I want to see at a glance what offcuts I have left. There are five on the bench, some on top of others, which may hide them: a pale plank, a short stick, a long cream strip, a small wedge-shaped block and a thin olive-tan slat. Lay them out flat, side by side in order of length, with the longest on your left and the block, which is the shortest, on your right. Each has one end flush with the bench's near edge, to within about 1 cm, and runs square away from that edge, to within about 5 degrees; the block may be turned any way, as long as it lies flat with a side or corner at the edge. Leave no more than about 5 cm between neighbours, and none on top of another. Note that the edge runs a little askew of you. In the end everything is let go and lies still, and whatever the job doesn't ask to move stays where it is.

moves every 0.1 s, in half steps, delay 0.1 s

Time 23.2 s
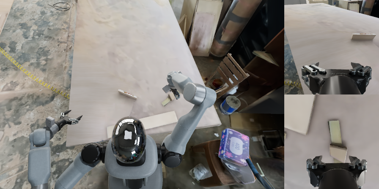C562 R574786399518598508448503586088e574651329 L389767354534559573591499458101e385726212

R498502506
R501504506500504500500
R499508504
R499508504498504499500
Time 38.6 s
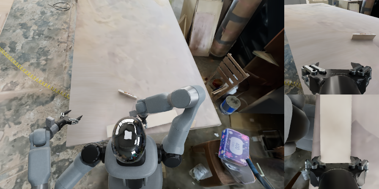C562 R509788341501600495475505597093e560643325 L389767354534559573591499458101e385726212

R503486576503488502490
R507496576502480501490
R509500573502474501490
R512500570502470501490e532532530
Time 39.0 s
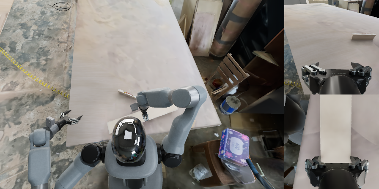C562 R510787356500600497460503592093e562644326 L389767354534559573591499458101e385726212

R512500565502466501490e544538534
R505500555499464504490
R506500551500464503490
R512500548500466500490e525528520
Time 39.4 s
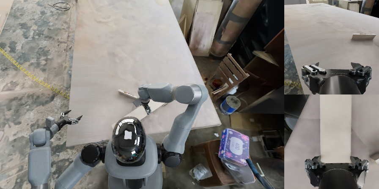C562 R512787367499600497437502577093e566650331 L389767354534559573591499458101e385726212

R515500545500466500490e531532522
R508500540500464503490
R509498539500464503490
R512500538499464502490
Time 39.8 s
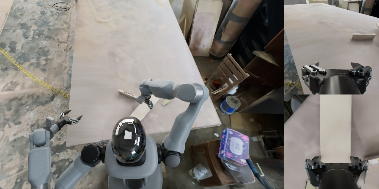C562 R515787374500600497418502557093e570655335 L389767354534559573591499458101e385726212

R515500538500464500490e526528516
R514500535500466500490e528530515
R508500530500466503490
R510500531502464501490
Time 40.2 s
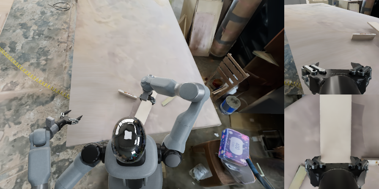C562 R518787381501600496405502532093e573659337 L389767354534559573591499458101e385726212

R511502530500464500490
R509506529499464502490e521530515
R509508529500464503490e528536515
R510520527500466503490
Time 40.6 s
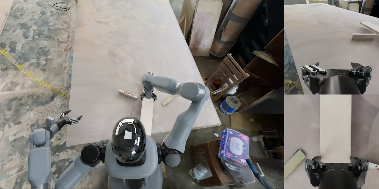C562 R521789386502600497400502505093e576663340 L389767354534559573591499458101e385726212

R507526522499470502490
R505520513500482500490
R501516508500492500490
R498516506500494500490
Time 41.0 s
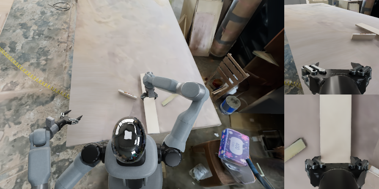C562 R522793389502600497401502490093e578669343 L389767354534559573591499458101e385726212

R499518504e510522510
R499514502502498501490e513520507
R500512503500498503490
R499506502
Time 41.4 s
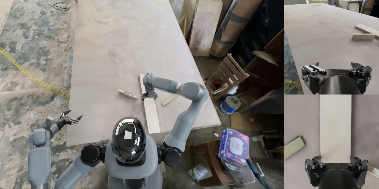C562 R523796389502600497401501487093e579672344 L389767354534559573591499458101e385726212

R497506500
R498506503
R499508504
R500508503
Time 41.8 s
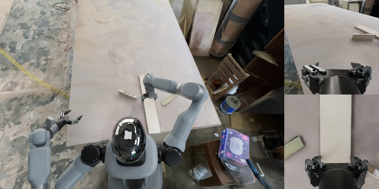C562 R523798389502600496401501487093e579673344 L389767354534559573591499458101e385726212

R499506502
hold
hold
hold
R499502502500500500514
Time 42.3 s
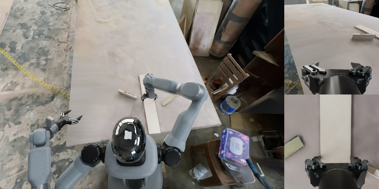C562 R523798389501600496401501487093e579673345 L389767354534559573591499458101e385726212

R499502502500500500509
R499502502500500500507
hold
hold
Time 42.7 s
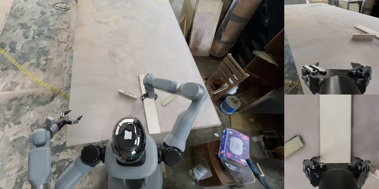C562 R522799390501600496401501487101e579673345 L389767354534559573591499458101e385726212

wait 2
R504476501
R507452500500502500500
R530446509503516500463
R550458513503528500463
